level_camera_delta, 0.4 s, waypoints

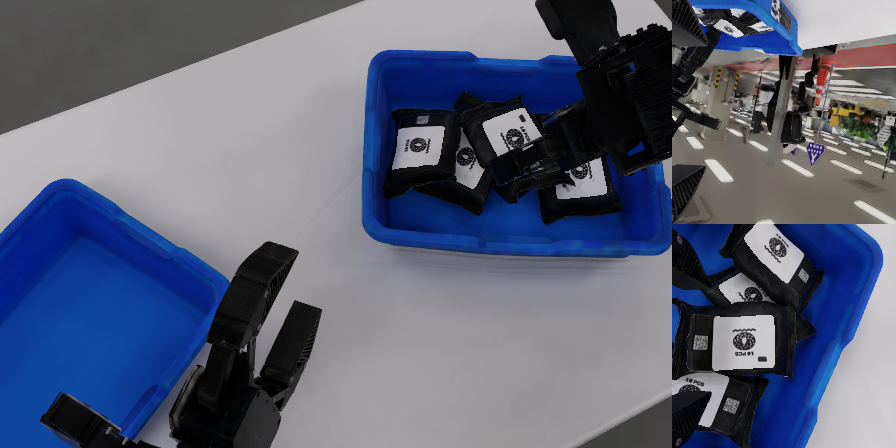R 213 734 426, -15 94 31, 91 1 41, 87. L -26 584 241, 39 2 92, -15 -98 8, 99. Camera 810, 0 90 43, 100 0 0

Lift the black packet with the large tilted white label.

R494532511501498499499 L502500501500500498499
